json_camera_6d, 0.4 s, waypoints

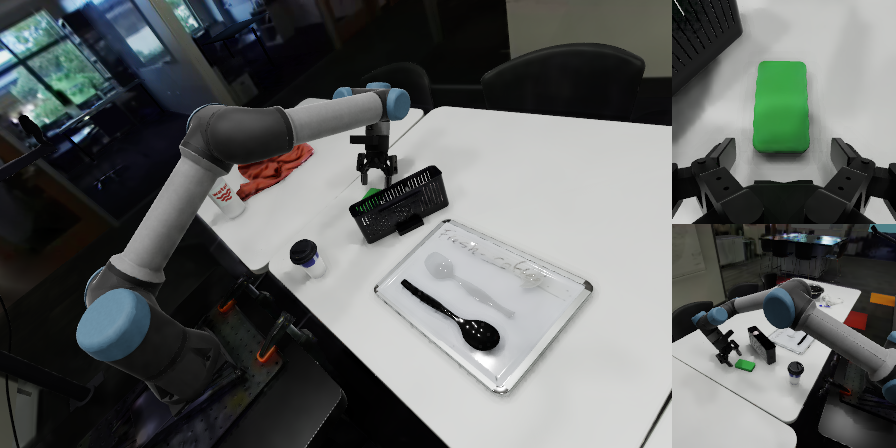R 128 -127 1083, 0 96 28, -72 -20 67, 85. Camera 677, -40 -67 -62
{"arm": {"position": [0.128, -0.127, 1.083], "rotation": [-0.696, 0.204, -0.689, -0.718, -0.195, 0.668], "gripper": 0.085}}

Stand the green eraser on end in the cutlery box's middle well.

{"arm": {"position": [0.130, -0.111, 1.086], "rotation": [-0.697, 0.203, -0.688, -0.717, -0.194, 0.669], "gripper": 0.085}}
